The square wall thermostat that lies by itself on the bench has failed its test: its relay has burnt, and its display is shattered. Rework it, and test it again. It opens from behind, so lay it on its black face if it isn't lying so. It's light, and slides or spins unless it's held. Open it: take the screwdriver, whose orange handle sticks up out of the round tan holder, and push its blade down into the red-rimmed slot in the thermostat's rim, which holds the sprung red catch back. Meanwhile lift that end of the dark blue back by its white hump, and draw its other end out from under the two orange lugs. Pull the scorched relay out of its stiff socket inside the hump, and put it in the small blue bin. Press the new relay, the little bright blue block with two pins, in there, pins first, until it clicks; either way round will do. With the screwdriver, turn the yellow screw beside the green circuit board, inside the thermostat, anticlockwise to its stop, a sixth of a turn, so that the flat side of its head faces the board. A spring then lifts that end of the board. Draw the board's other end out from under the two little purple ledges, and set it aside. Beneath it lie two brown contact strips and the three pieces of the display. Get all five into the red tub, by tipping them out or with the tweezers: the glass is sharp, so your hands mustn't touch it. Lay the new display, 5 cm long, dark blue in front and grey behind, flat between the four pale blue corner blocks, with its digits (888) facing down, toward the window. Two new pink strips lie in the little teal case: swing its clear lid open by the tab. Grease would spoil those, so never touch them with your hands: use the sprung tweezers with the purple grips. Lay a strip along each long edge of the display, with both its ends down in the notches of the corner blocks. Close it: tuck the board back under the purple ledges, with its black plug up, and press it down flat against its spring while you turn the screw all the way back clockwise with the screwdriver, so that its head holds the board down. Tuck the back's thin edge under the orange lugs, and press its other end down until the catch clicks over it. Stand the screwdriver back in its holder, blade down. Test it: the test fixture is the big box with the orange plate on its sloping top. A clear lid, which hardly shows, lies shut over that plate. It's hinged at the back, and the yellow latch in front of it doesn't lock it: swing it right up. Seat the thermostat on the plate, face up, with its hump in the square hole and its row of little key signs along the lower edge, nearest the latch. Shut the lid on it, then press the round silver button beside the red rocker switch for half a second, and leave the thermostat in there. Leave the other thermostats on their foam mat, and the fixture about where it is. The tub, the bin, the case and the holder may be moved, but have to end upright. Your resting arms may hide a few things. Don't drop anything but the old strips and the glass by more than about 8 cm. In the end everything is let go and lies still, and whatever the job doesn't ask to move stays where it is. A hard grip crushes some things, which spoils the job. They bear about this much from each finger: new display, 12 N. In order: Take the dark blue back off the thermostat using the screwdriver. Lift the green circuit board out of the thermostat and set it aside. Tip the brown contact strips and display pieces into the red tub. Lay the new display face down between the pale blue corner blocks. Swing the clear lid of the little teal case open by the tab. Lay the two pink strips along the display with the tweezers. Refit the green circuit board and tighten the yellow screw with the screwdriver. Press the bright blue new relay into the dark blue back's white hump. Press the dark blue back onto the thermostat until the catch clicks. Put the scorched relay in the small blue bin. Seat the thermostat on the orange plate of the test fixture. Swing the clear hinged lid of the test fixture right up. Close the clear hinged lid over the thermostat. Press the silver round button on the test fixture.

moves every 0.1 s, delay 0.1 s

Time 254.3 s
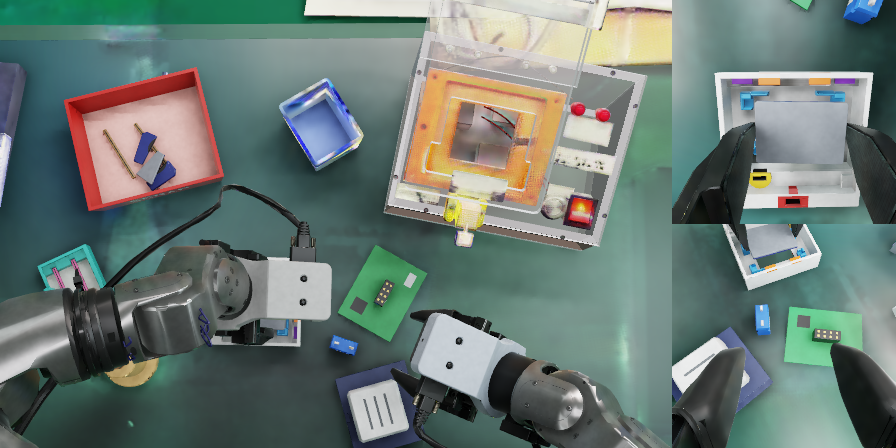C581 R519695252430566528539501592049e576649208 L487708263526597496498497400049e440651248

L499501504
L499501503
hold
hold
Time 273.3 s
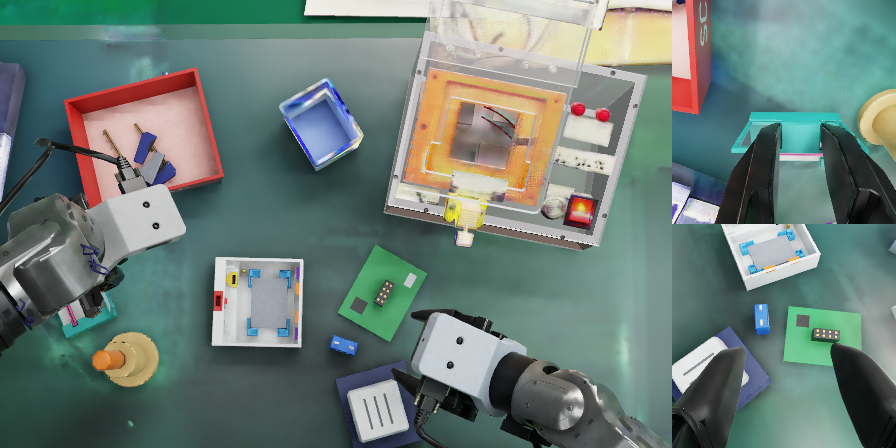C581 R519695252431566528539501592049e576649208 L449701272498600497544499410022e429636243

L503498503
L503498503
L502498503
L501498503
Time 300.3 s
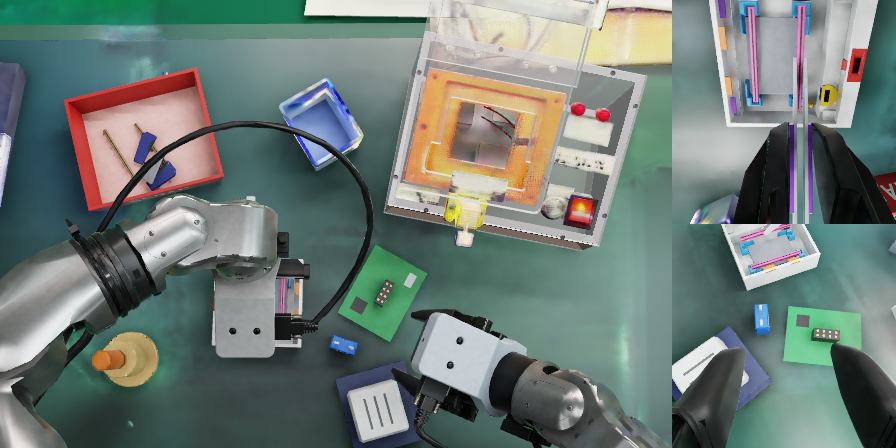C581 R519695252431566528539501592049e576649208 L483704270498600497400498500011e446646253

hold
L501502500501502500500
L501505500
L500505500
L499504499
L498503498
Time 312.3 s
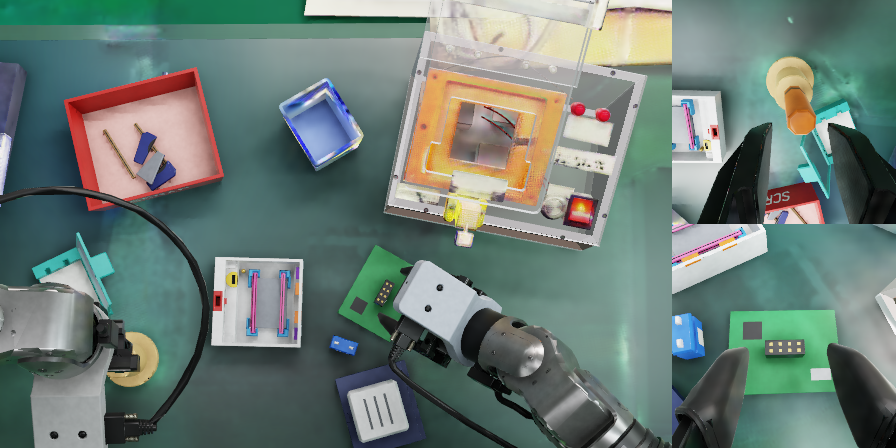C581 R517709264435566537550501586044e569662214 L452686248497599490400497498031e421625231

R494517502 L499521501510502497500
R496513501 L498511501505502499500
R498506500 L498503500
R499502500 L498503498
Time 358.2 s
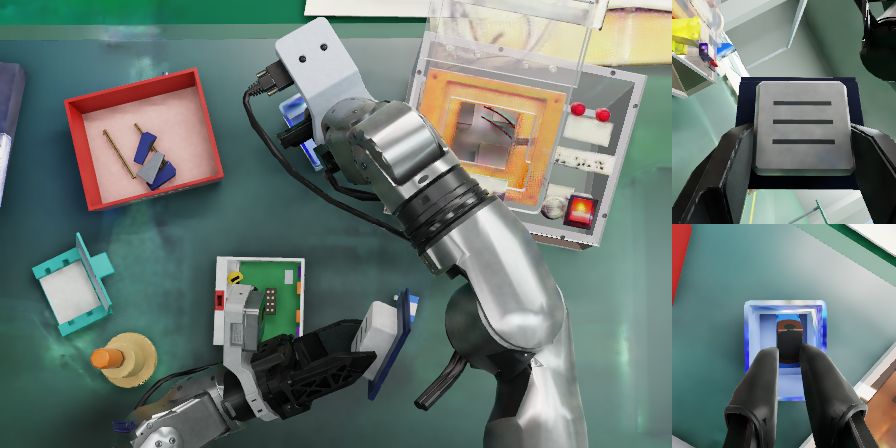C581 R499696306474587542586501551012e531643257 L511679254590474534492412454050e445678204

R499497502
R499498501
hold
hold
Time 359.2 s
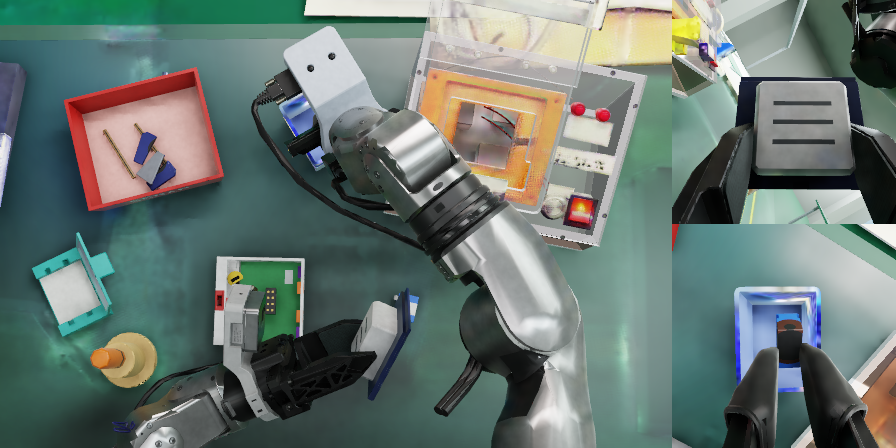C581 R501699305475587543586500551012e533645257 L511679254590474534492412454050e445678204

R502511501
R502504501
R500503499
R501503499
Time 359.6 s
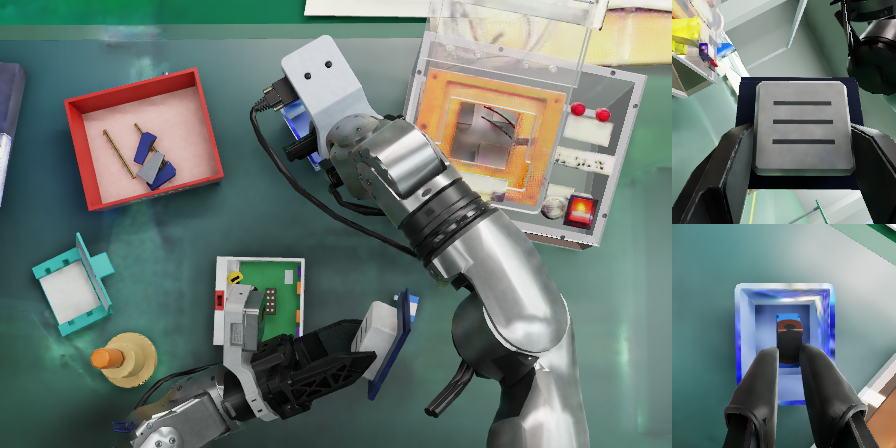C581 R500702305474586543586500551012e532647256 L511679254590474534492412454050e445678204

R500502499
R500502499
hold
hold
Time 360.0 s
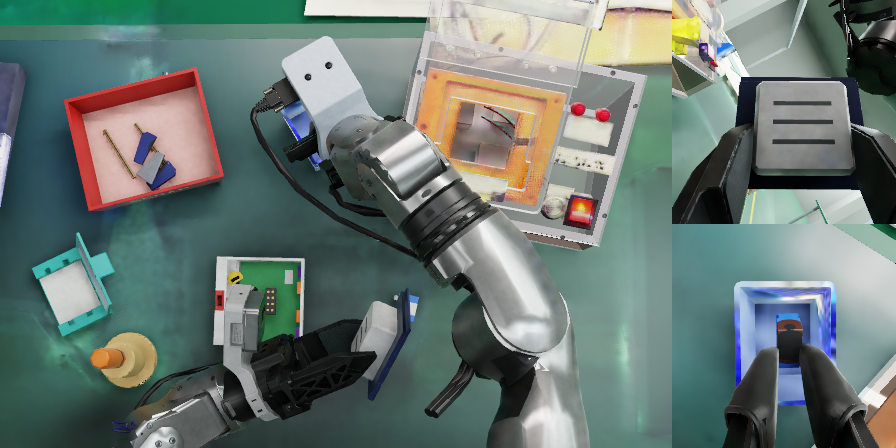C581 R500702305474586543586500551012e532647256 L511679254590474534492412454050e445678204

hold
hold
R500500500500500500521
R500500500500500500521
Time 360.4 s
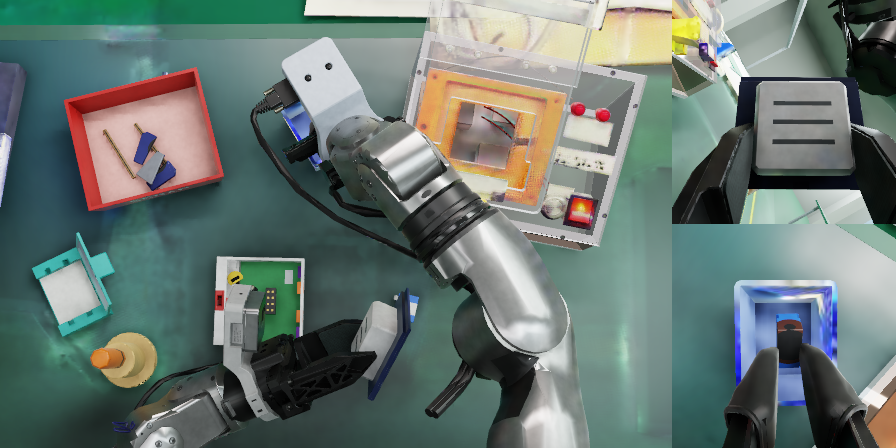C581 R500703305474586543586500551014e532647256 L511679254590474534492412454050e445678204

R500500500500500500517
hold
hold
hold
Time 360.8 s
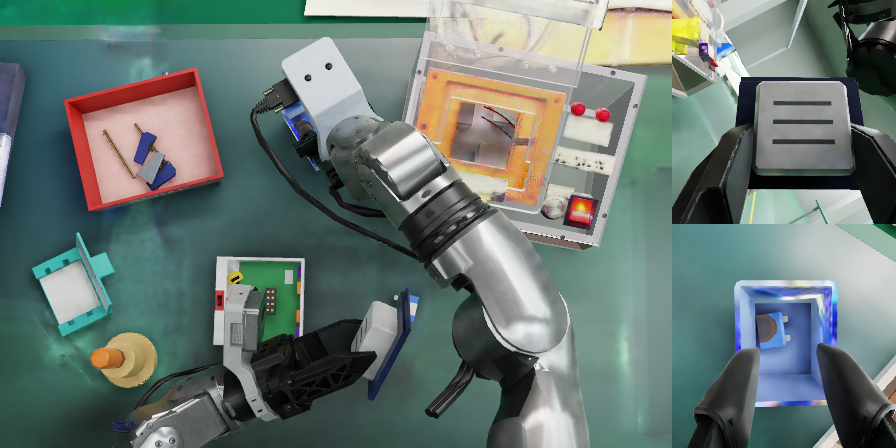C581 R500703305474586543586500551033e533647256 L511679254590474534492412454050e445678204

hold
R500494500
R501487500
R500482500
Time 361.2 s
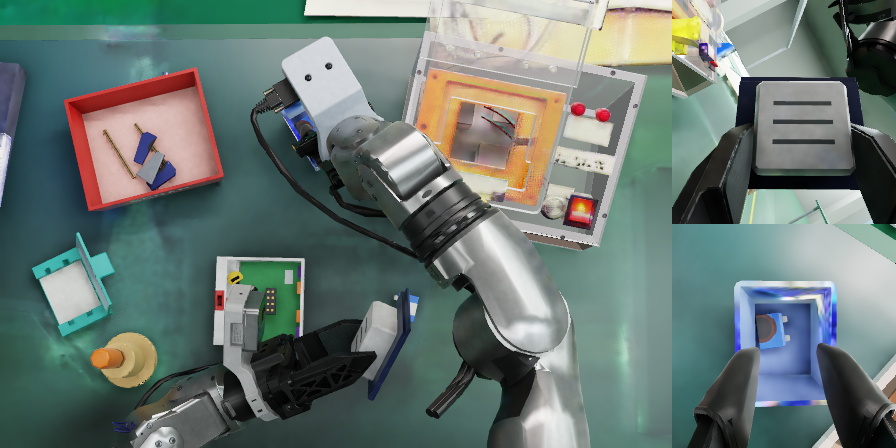C581 R501702305475586543586500551033e533647256 L511679254590474534492412454050e445678204

R498479499
R501466490507496509500
R505452482514492517500
R507445470518487523500
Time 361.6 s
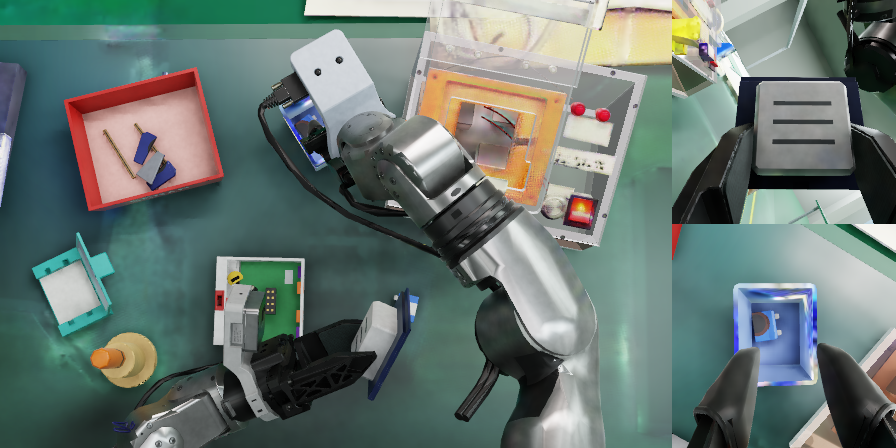C581 R504695304472584547586500551033e540646254 L511679254590474534492412454050e445678204

R501444462519484525500
R509453457517484524500
R513459453515483523500
R518469452514483520500
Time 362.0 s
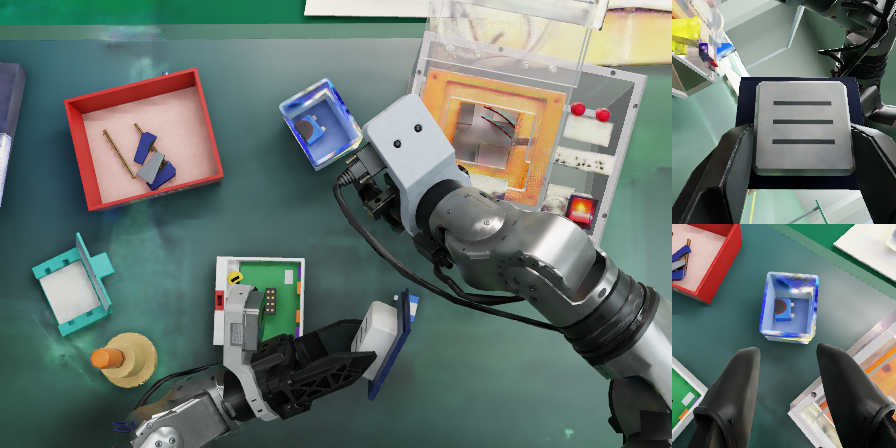C581 R510683290447565554576510564033e563649240 L511679254590474534492412454050e445678204

R521476454514483517500
R521486456514482514500
R521492459514481512500e516484446
R519505464514479509500e506500458
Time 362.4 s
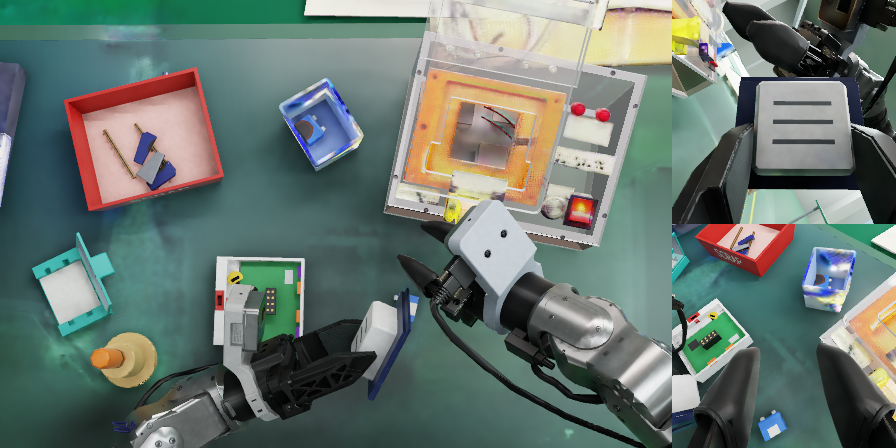C581 R520682271427550547561517577033e576644218 L511679254590474534492412454050e445678204

R520517470514479505500
R516536478512479499500
R512551482509480495500
R503562490506481491500
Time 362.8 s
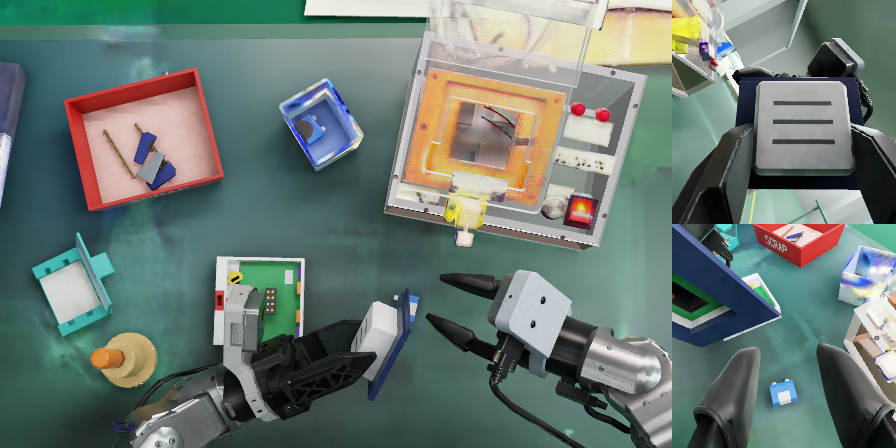C581 R524689262414538535540508591033e576648208 L511679254590474534492412454050e444678204

R498567495503482489500
R499548496500489491500
R503528493498495494500
R505510492498499497500
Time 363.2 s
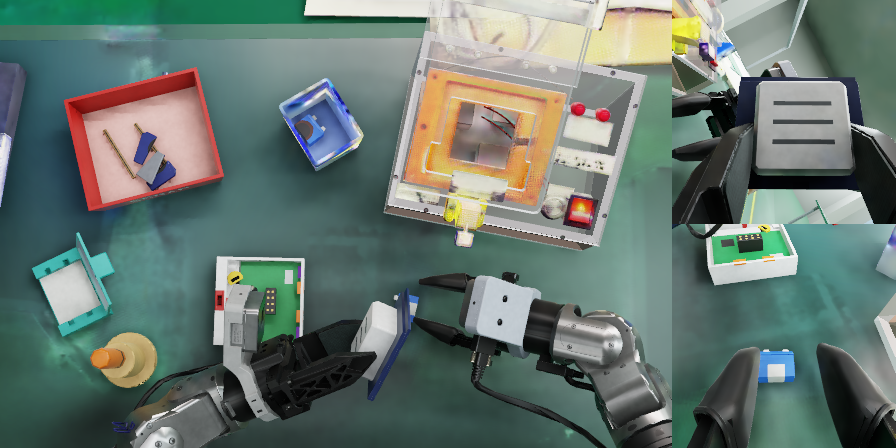C581 R523706262413544521523499597033e570661213 L511679254590474534492412454050e444678204

R503504496
R502503496
R502502497
R501502498
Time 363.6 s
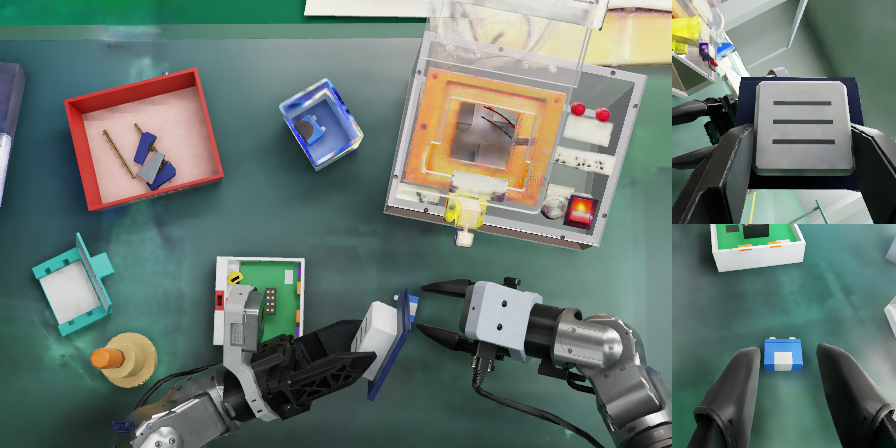C581 R524708261414546520523499597033e570661212 L511679254590474534492412454050e444678204

hold
hold
R500504500
R499508501
R497514501
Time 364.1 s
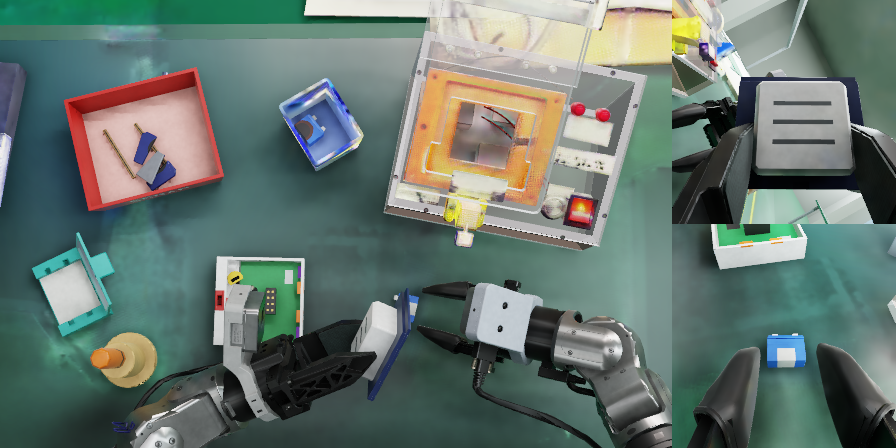C581 R524709260414546521523500597033e570662212 L511679254590474534492412454050e444678204

R495517501
R496515501
R498512500
R499506500
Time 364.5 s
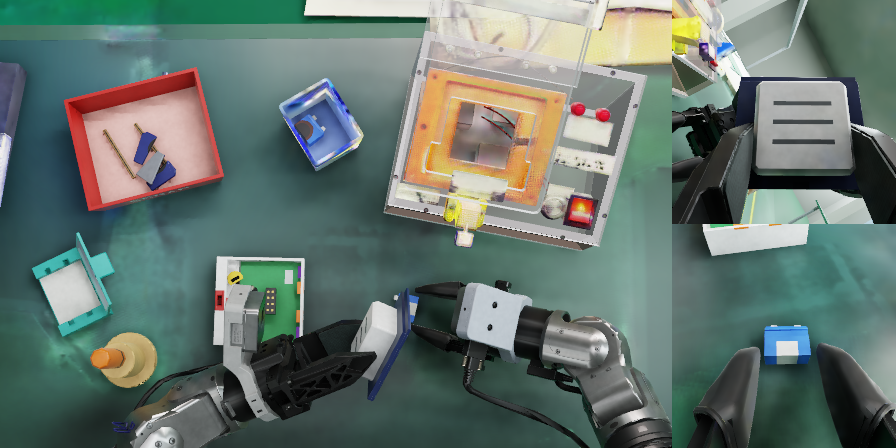C581 R523714261414546521524500597033e567665213 L511679254590474534492412454050e444678204

R499503500
hold
R498500500
R498499500
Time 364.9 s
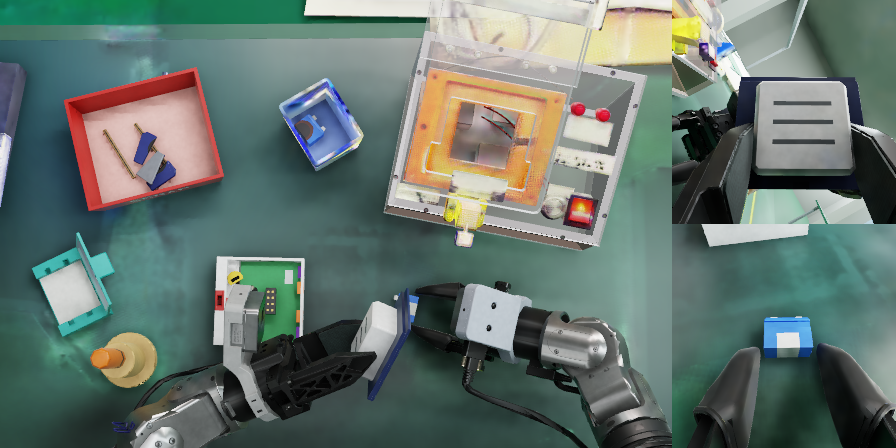C581 R523715261414546521524500597033e567665214 L511679254590474534492412454050e444678204

R498499500
R498499501
hold
hold
hold
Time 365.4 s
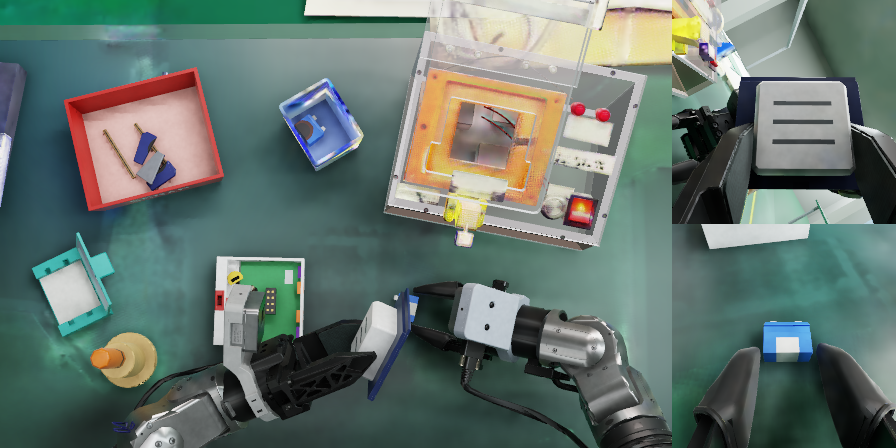C581 R523715261414546520523500597033e566666214 L511679254590474534492412454050e444678204

hold
R500500500500499500468
R500500500500499500468
R500500500500500500476
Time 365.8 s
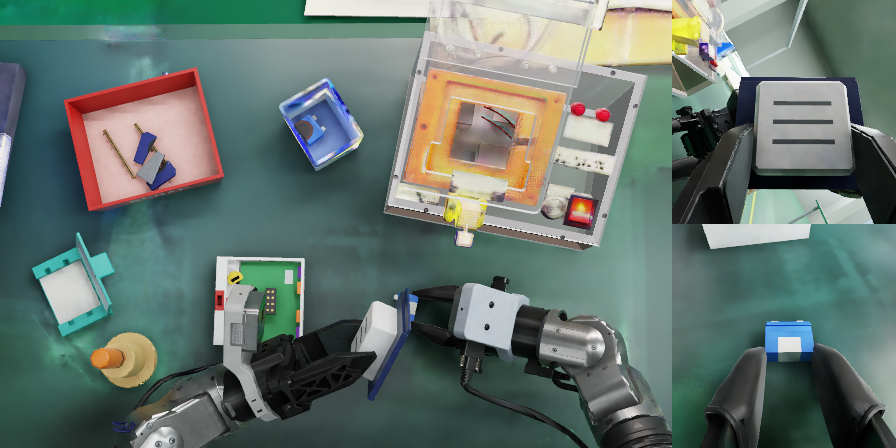C581 R523715261414546520523500597026e566665214 L511679254590474534492412454050e444678204

R500500500500500500476
R500500500500500500476
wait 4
R500485498497500501490
R501470496494501502490
R501462491482502507490
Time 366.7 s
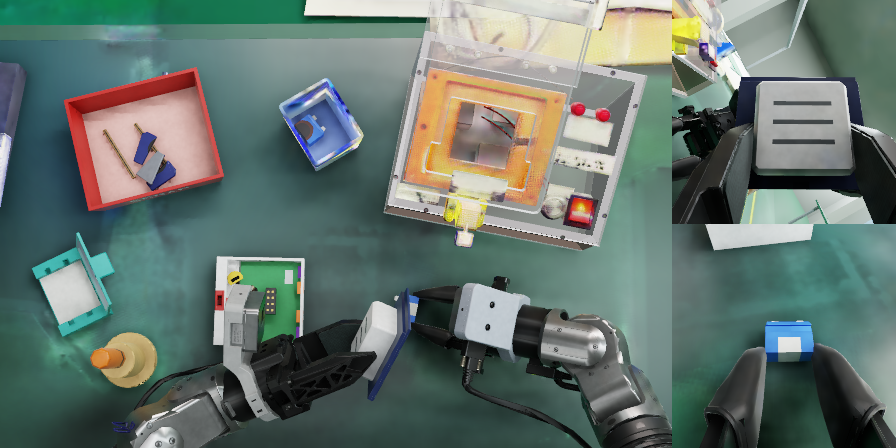C581 R523713260414547519522501598026e568664214 L511679254590474534492412454050e444678204

R499463488473504512490
R500466485467505515490
R501467483465505515490
R501467483464505515490
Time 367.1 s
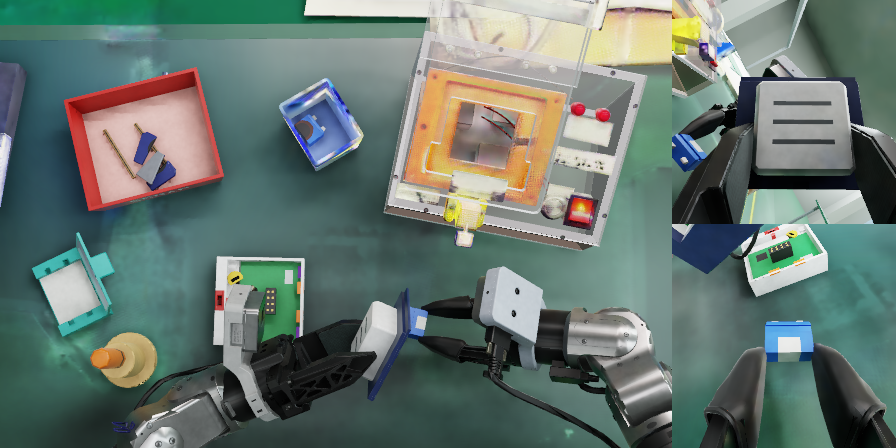C581 R523701255409540509523533592026e573657213 L511679254590474534492412454050e444678204

R501466483464504515490
R502466483464504515490
R502466483465504515490
R491469490470504513490
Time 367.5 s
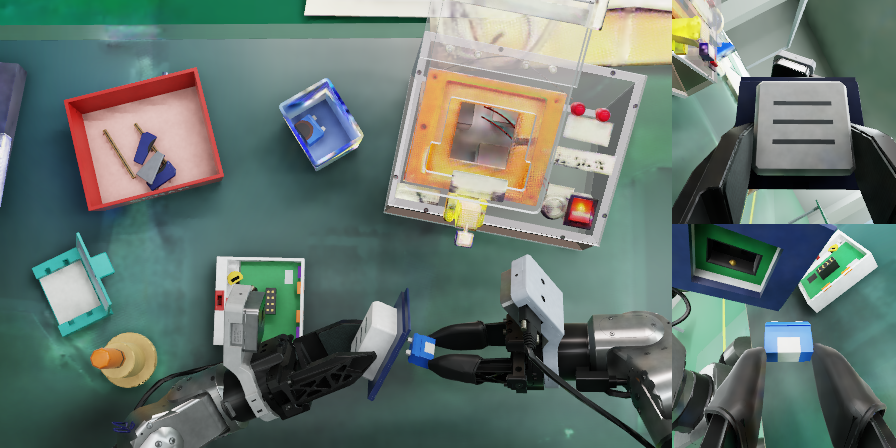C581 R523690248403524499517570569026e575652214 L511679254590474534492412454050e444678204

R479472497475504511490
R482482501485502506490
R491491500491501503490
R499497500497501501490
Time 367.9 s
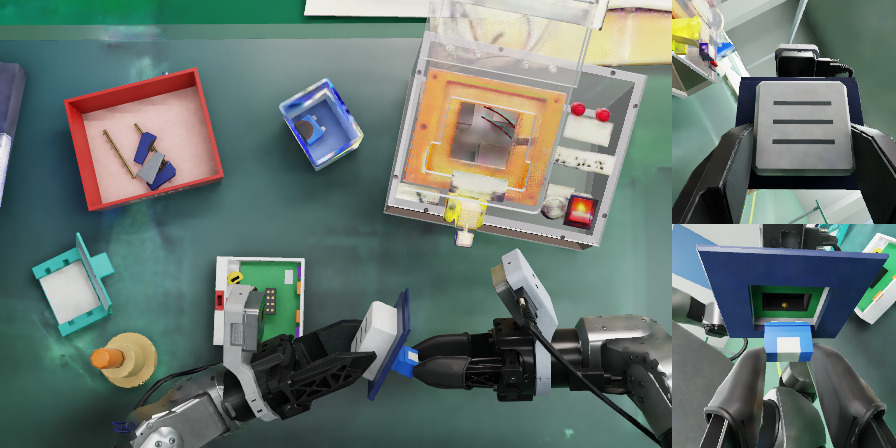C581 R518682246401513498510587549026e575650215 L511679254590474534492412454050e444678204

R500498501
R500498501
R500498502
R500498502
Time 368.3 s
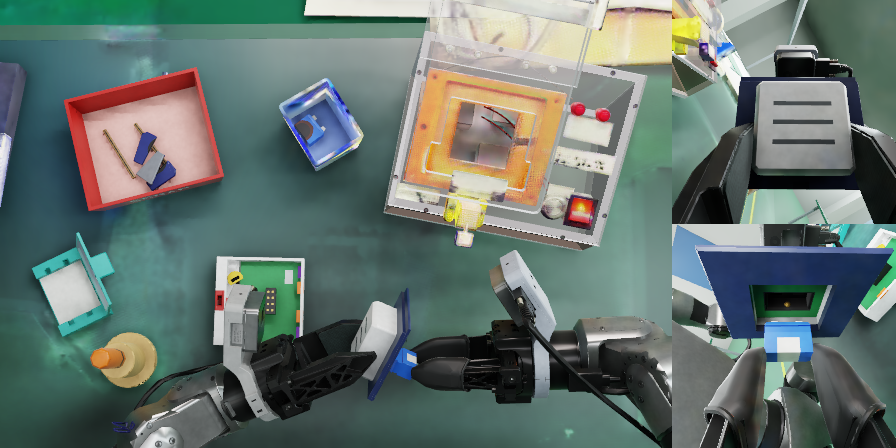C581 R518682246401512498510588547026e575650215 L511679254590474534492412454050e444678204

hold
hold
hold
hold
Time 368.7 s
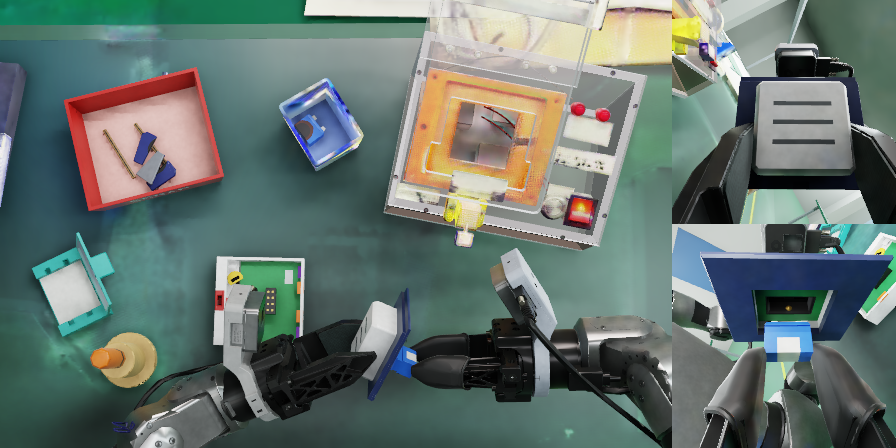C581 R518681246401511498509588547026e575650215 L511679254590474534492412454050e444678204

R499502501499500501490
R497503502499500503490
R495503502499500503490
R495502501
R496501501
R498501500
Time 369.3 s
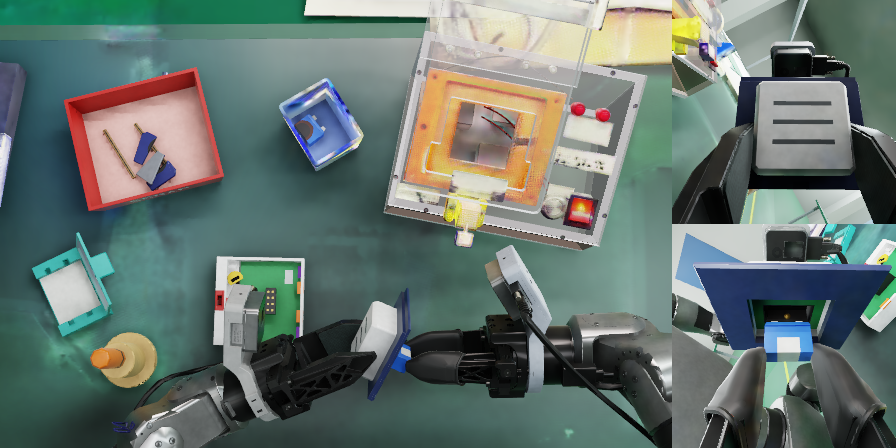C581 R516682247400508499507588547026e574652216 L511679254590474534492412454050e444678204

R498501499
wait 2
R497500499
R496500500500498500490
R494499501
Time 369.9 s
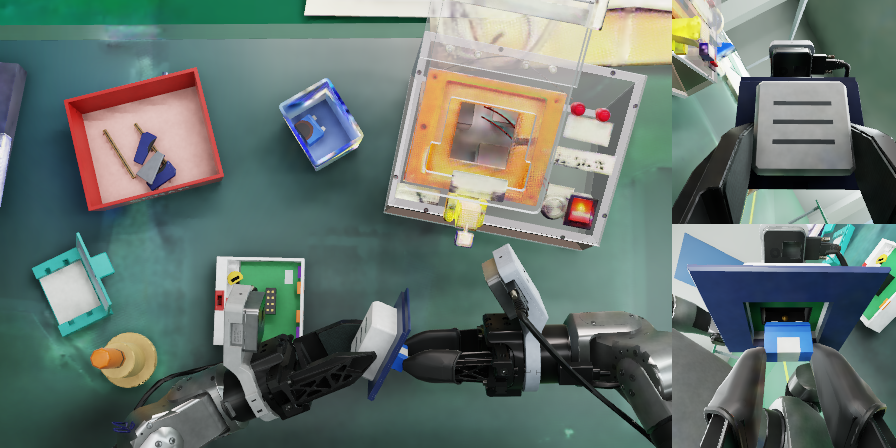C581 R516682248400509499507588547026e574652216 L511679254590474534492412454050e444678204

R493500502
R492501502
R491499503
R491496503500500502490 L503501496499503500490
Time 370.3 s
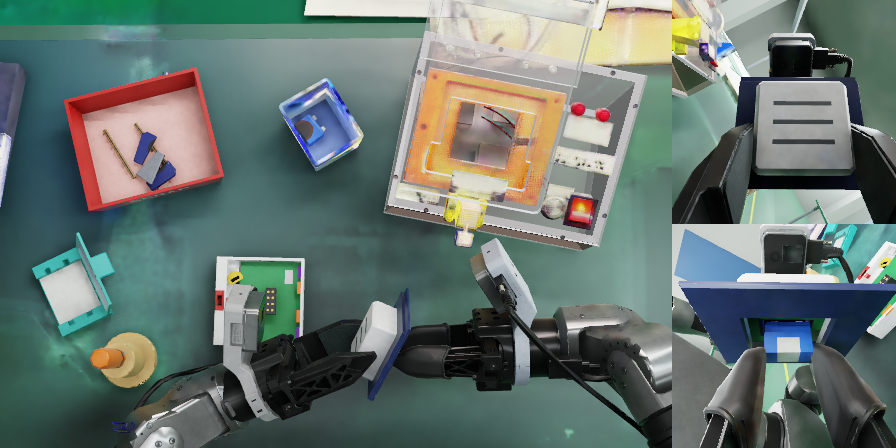C581 R514682249400509498507588547026e573654218 L511679254590474534492412454050e444678204

R491492503502500504490 L508502491498506500490
R491490503503500506490 L512504486497508500490
R490486504504500507490 L516504482496510499490
R492489504504500506490 L512504485497507499490
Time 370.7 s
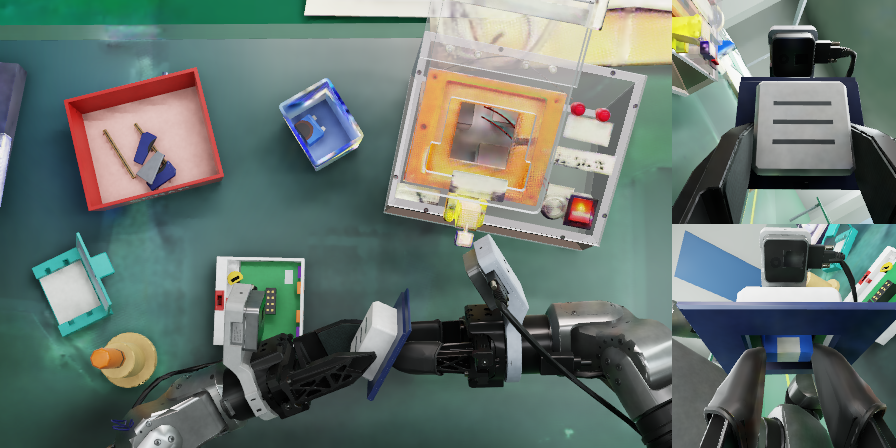C581 R512682249400509498507588547026e573654218 L511680254591475533492412454050e444678205

R493489503503500506490 L512503485496508499490
R495492502502500504490 L507501491497505499490
R497496500501499502490 L503500496499502499490
R498498499500499501490 L501499499500500499490
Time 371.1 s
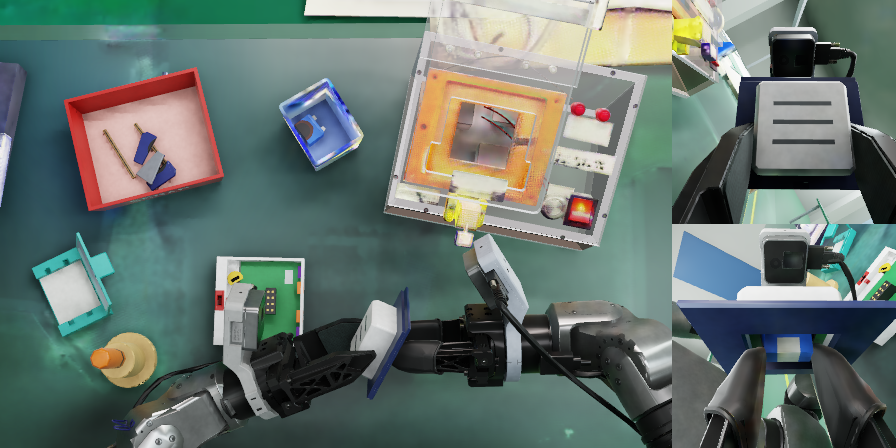C581 R512682249400509498507588547026e573654218 L511680255591474534492412454050e444678205

R499500498499499500490 L498498502500498499490
R499500498 L498498501
hold
hold
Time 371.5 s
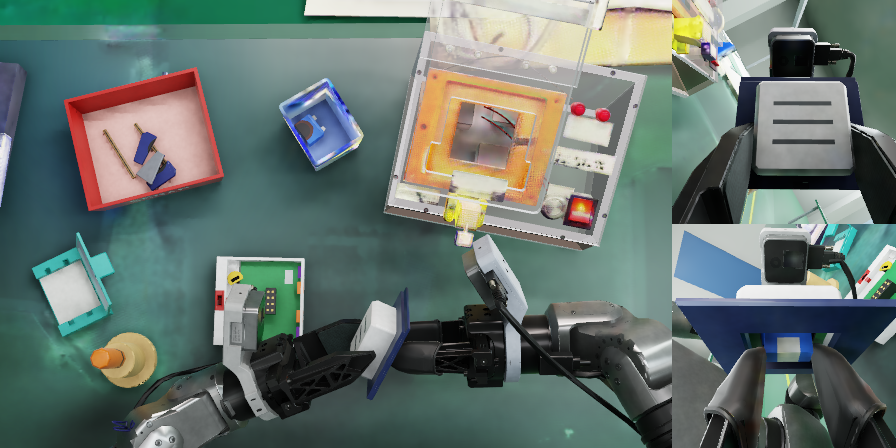C581 R512682249400509498507588547026e573654218 L511680254590474534492412454050e444678204

hold
hold
hold
hold
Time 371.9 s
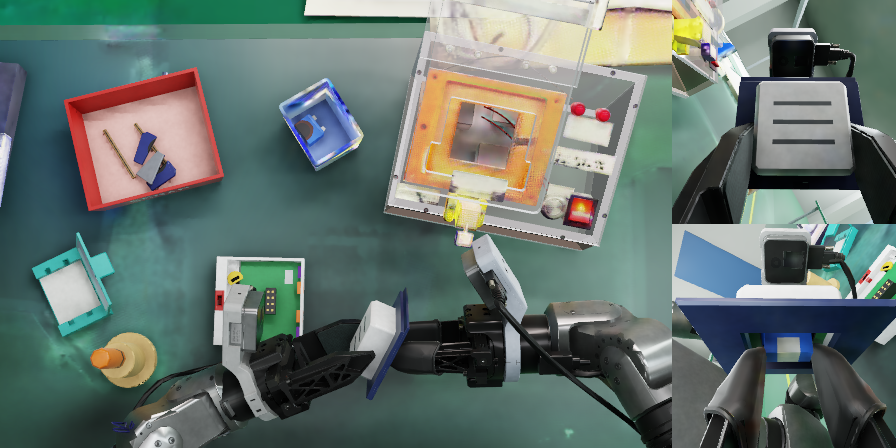C581 R512682249400509498507588547026e573654219 L510680254590474535492411454050e444678204

hold
R500499499500500500514
R500500499500500500505
hold
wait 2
